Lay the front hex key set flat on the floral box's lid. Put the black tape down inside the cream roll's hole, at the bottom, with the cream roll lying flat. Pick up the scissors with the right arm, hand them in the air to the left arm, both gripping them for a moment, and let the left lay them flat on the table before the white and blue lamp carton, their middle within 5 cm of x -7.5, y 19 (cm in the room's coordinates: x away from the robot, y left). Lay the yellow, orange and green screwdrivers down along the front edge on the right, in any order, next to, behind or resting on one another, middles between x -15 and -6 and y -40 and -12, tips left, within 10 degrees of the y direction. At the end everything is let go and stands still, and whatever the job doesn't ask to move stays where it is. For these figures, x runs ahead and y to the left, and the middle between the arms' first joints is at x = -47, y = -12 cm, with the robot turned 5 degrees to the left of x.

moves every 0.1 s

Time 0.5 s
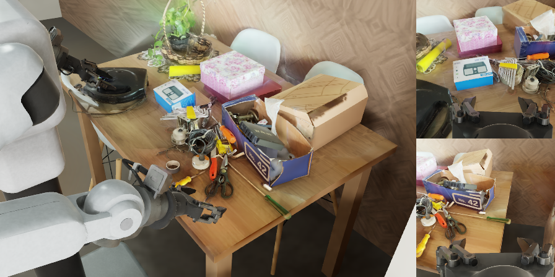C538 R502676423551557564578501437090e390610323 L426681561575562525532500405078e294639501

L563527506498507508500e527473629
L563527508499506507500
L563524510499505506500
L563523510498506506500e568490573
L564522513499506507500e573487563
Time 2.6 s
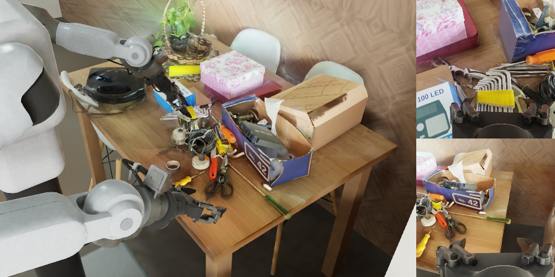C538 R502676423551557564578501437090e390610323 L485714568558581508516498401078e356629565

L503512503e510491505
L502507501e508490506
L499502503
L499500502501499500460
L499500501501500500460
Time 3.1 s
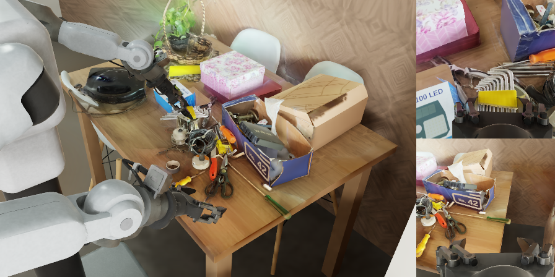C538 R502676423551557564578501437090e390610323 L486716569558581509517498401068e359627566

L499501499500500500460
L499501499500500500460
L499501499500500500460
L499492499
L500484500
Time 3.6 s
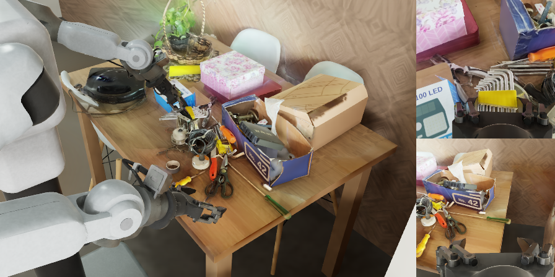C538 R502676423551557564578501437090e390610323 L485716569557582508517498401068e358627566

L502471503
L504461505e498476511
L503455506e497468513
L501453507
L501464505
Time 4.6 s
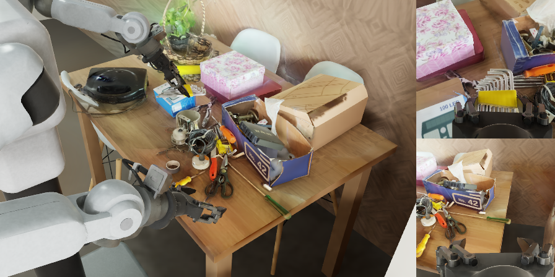C538 R502676423551557564578501437090e390610323 L484694571557582508517498401068e356611572

L503496501
L503496502
L502497501
L502498501
hold
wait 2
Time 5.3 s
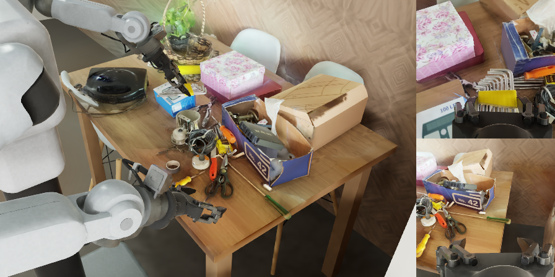C538 R502676423551557564578501437090e390610323 L484693571558581508517498401068e357610572

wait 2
L506494508500498500490
L512489516501495500490
L525477532503491499490
L533471543504488499490
L539473552505486499490
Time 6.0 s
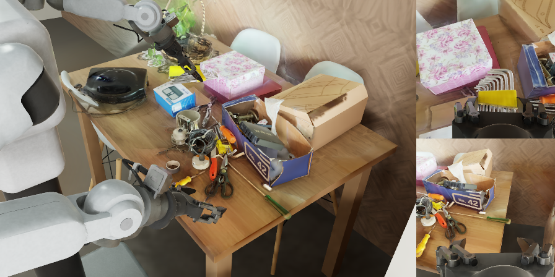C538 R502676423551557564578501437090e390610323 L496683584557580519530501405068e367607573

L539482555505486499490e545488498
L539496556504486500490
L538503560504486500490
L538509560504486500490
L538510561504486500490
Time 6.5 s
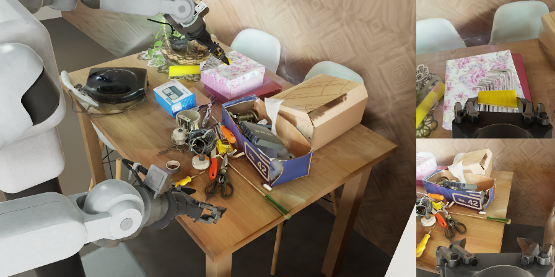C538 R502676423551557564578501437090e390610323 L516681608553577535549506413068e391606569

L533511556504486500490
L526512553504487500490
L511519536502492500490
L498524522501495501490
L491524513501497502490
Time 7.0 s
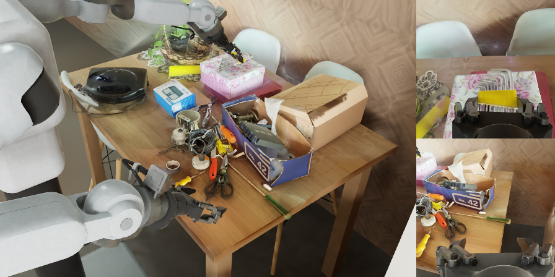C538 R502676423551557564578501437090e390610323 L529689625548575545561508421068e418609552

L495518505
L497508503
L496504503
L496504502500500501514
L496504502500500501514
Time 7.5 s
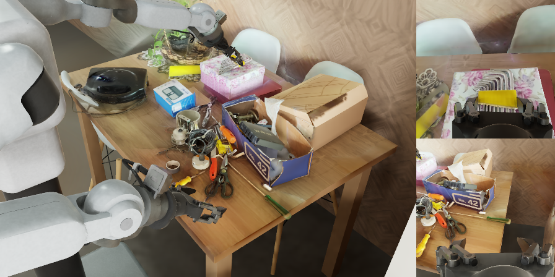C538 R502676423551557564578501437090e390610323 L529692626548575546562509422072e420611549

L496503502500500501513
L497503500500500501505
L498503500
L499503499
hold
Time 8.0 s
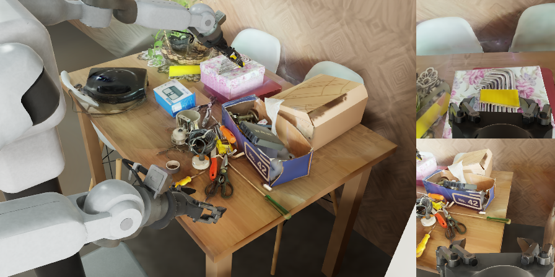C538 R502676423551557564578501437090e390610323 L528693626547575546562509422081e419611550

hold
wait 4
L498489498
L496479496
L491477476500508501460
L486483455500516503460
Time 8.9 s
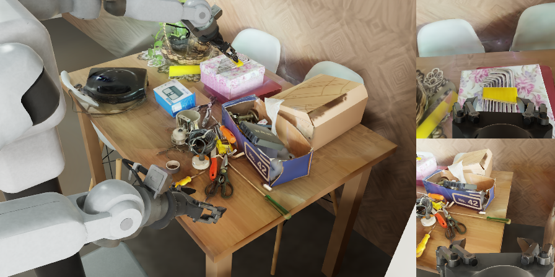C538 R502676423551557564578501437090e390610323 L522687623547576544558512419062e409607559

L480496438499522506460
L480502430499525507466
L477507430499526508478e468475518
L473507434500525508489e476469514
L472506436500525508500
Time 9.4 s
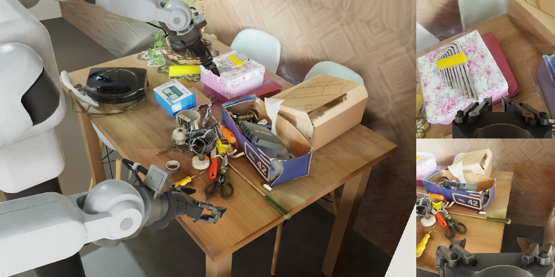C538 R502676423551557564578501437090e390610323 L509690591550584523518516403019e390597570

L471507436500525508500
L471507436500524508500
L471507436500524508500e496473502
L470507437500524509500e500474500
L470507439500524509500
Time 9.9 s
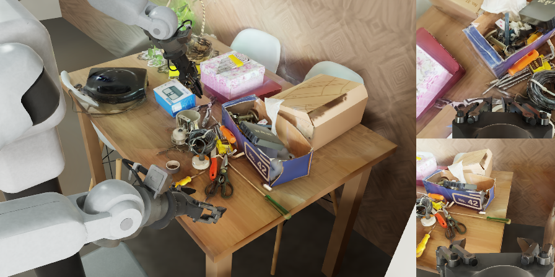C538 R502676423551557564578501437090e390610323 L493694560542591503473515405019e386586572

L471508437500524508500
L470509438500524508500
L470512438499524508500e519481492
L471515439499524508500e526481489
L470521443500523508500
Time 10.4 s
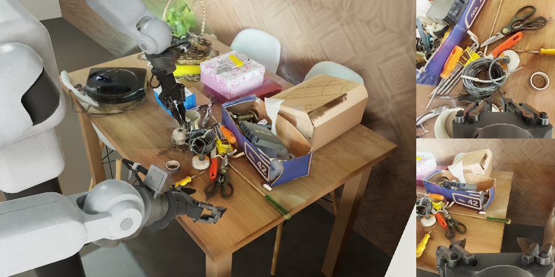C538 R502676423551557564578501437090e390610323 L478701530526596488435508424019e394579568

L470524443500522508500
L473524449500520507500
L476522453499518507500e536495480
L483516468500513505500e531490481
L489509481501508503500
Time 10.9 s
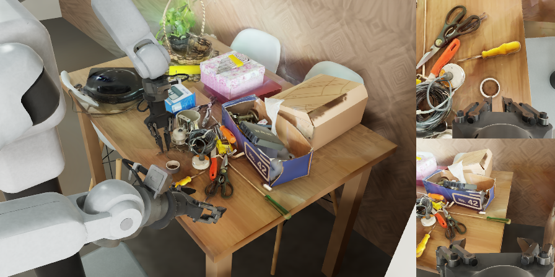C538 R502676423551557564578501437090e390610323 L467711508511598482416500446019e408577561

L496503493500503501500
L499501496e505495496
Le504495497
L502499501
L502499501
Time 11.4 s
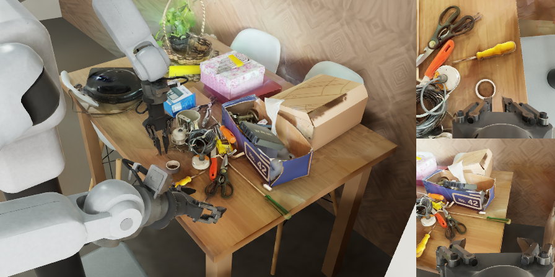C538 R502676423551557564578501437090e390610323 L466712507510598482414499449019e411577559

L502499500
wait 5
L502508498
L503517496
L503524494
L504527494500501500500e517514489
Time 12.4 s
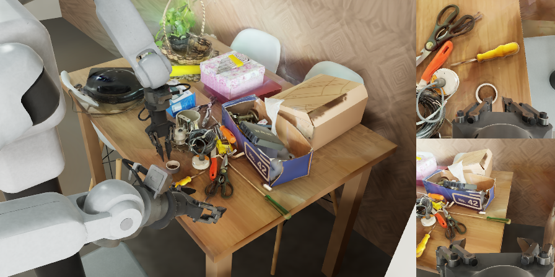C538 R502676423551557564578501437090e390610323 L468719505510598481414499449019e414580558

L503522496e515509489
L501516500
L500513500
L500512499
L499508499
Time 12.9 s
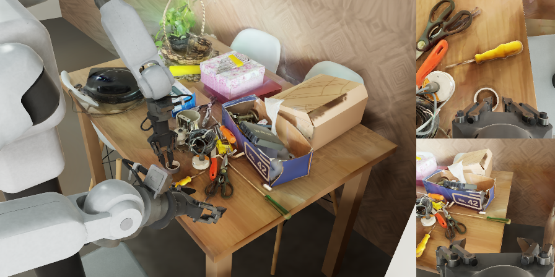C538 R502676423551557564578501437090e390610323 L468725504510598481414499449019e418584555

L499503501
L499501501500500500480
L499501500500500500480
L499501501501500500489
hold
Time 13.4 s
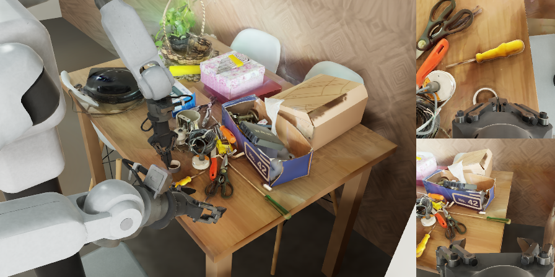C538 R502676423551557564578501437090e390610323 L469726504510598482414500449004e418584555

L498501499
L498501499
L498493499
L499485499
L501473500
L502466500
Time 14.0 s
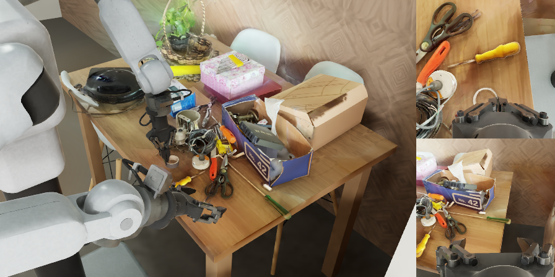C538 R502676423551557564578501437090e390610323 L468721504510598482414499449004e417581555

L502471499
L502480498e499479497
L501490498e502487496
L501496501
hold
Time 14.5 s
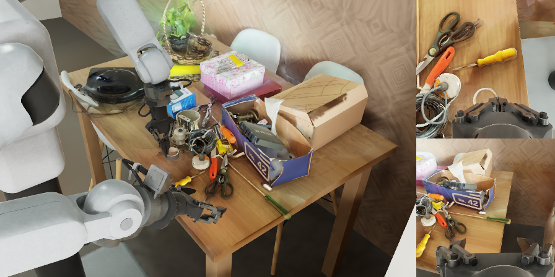C538 R502676423551557564578501437090e390610323 L468712504510598482414499449004e416573555

hold
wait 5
L503495509
L504491518
L509482539
L512476552
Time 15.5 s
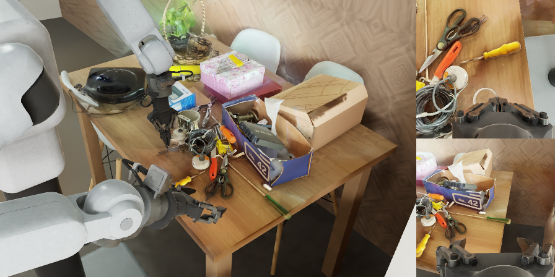C538 R502676423551557564578501437090e390610323 L469709510509598481413498450004e413570556

L516471562
L515471561
L515472563
L516474564
L516495563500498499496e492513509
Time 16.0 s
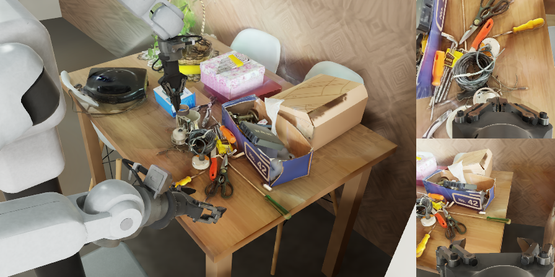C538 R502676423551557564578501437090e390610323 L476694542510598481413499450004e405562559

L515515562e499529510
L510532549
L510536538
L506529525
L502520518
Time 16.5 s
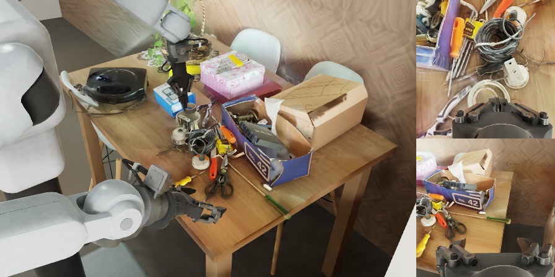C538 R502676423551557564578501437090e390610323 L480708561511598481414499449004e407576562

L503508509
L501504503e499507502
L500501501e498504502
hold
hold
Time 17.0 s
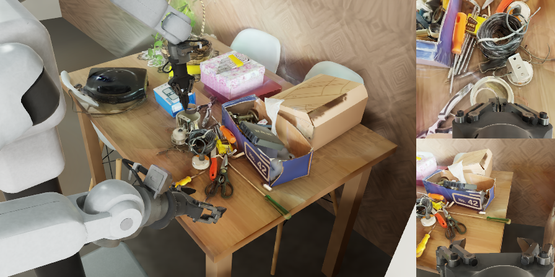C538 R502676423551557564578501437090e390610323 L481709563510598481414499449004e407578562

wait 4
L500509499
L500518499501500501496
L499527499
L500529501
L499526502
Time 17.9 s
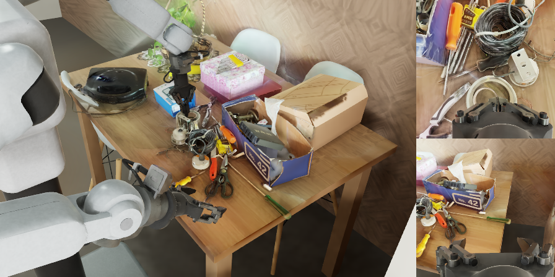C538 R502676423551557564578501437090e390610323 L481719562510598482414499449004e410585561

L500521502e501520500
L500516502e499516501
L500513500
L501506501
L502502500
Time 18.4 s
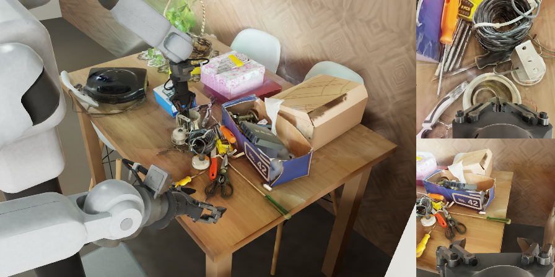C538 R502676423551557564578501437090e390610323 L481726563510598482414499449004e411592560

L500501500500500500514
L500501500500500500507
L500501500500501500505
hold
hold
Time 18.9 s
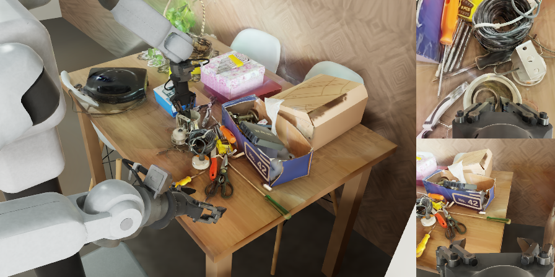C538 R502676423551557564578501437090e391611323 L481726563510598482414499449011e411591560

hold
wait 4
R502504509496497502460 L500488500
R504508518492494504460 L500477500
R509509537487487506466 L500459499
R512513549482482508485e642495483 L498450497
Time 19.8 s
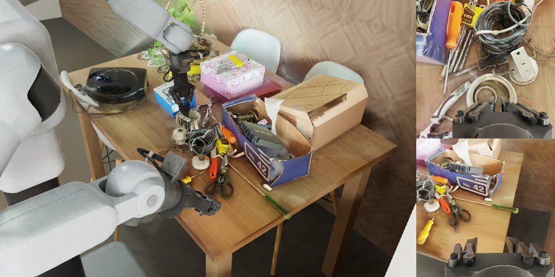C538 R504682430539571559583501444049e413612321 L480715563509598482414499449011e406584562

R517511557480479507495e685449500 L488448481493501496532e460468519
R513517556477477508500 L476452466487502492532e442476525
R509526557477477508500e678418568 L466456456484503491524
R507533562477477508500e659424599 L467455450483504491507
R501541568483481505500e630438615 L469459454484504492500
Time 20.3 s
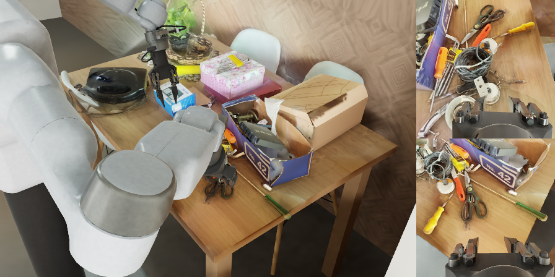C538 R509691452515588545594501467046e478590335 L467692547520590460412499453043e381573572

R499547569488485501500e601454621 L472464459486503492500e443503510
R494548558492488500500e569474609 L481473470490502494500e457507507
R490544545494490500500 L488481479493501496500
R493531527496494501500 L496490488497501498500
R495519519498496501500 L499495495
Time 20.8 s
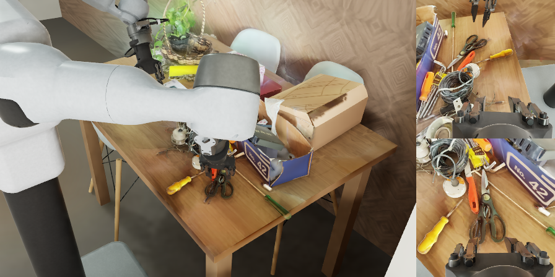C538 R508708475508592538598500481046e506580375 L459683537525582449411499455043e365574574

R498509509e506496521 L501497498
R498503504e503494512 L501498499
L501498499
L501498499
L501498499
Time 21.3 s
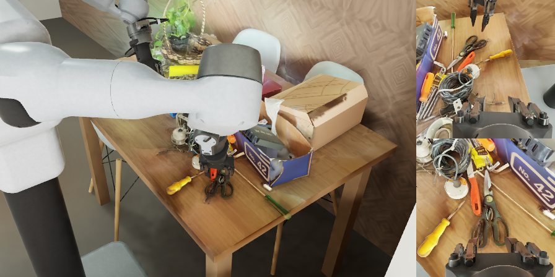C538 R507710476507592537598500482046e508579380 L459682536525582449411499455043e365574574

hold
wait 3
R501510504
R502519508
R501529510499500499500
R500532512
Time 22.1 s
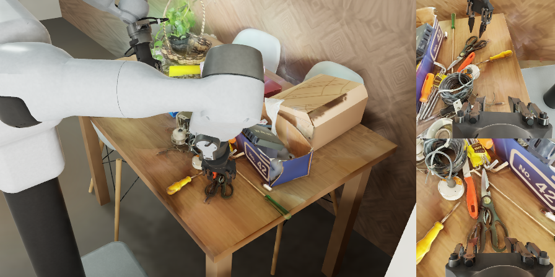C538 R509717480509592538598499481046e509582386 L459682536525582449411499455043e365574574

R497527509
R498520506e503509518
R499515504e502506514
R498514501
R497510499
